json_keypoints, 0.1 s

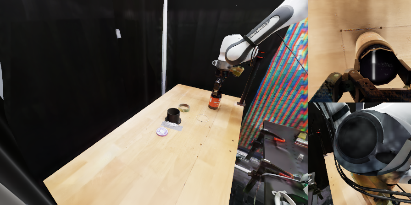R 513 -187 127, 0 0 -100, 1 100 0, 62. Camera 365 680 498, 54 -67 -50, -78 -62 0
{"arm": {"points": [513.0, -187.1, 246.5, 512.9, -228.3, 126.6, 513.7, -146.5, 126.4]}}

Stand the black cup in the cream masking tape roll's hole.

{"arm": {"points": [533.2, -166.3, 285.2, 533.3, -187.0, 165.1, 533.7, -145.3, 165.2]}}
